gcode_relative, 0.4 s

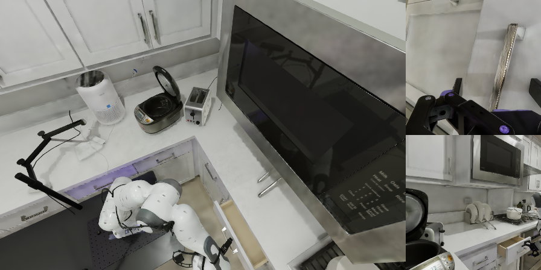R 435 -394 -159, 73 28 -62, 59 21 78, 87. Camera 245 -450 1136, 27 52 -81, 88 -47 -1

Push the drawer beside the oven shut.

G91 G1 X49.4 Y-1.6 Z-2.1 A0.2 B-0.3 C-0.2 S87.0
